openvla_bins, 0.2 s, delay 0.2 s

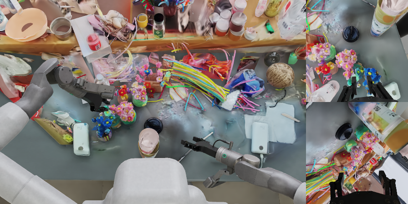R 146 155 1141, -71 -27 65, -69 6 -72, 72. L -183 16 1124, 49 40 77, -18 92 -36, 22. Camera 1315, 0 -36 -93

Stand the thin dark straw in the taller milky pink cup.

132 115 155 109 144 154 255 128 128 128 128 128 128 77
